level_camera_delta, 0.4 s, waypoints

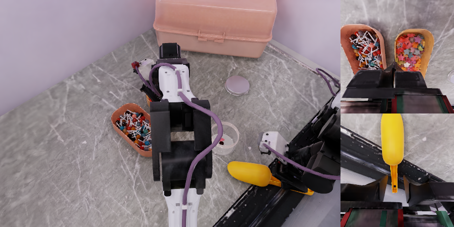R 309 702 292, -39 91 15, 32 -2 95, 52. L -29 692 507, -32 88 34, 71 -2 70, 2. Camera 742, 0 81 58, 100 0 0

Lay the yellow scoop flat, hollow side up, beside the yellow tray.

R493516496497499501501 L500504501499500500516
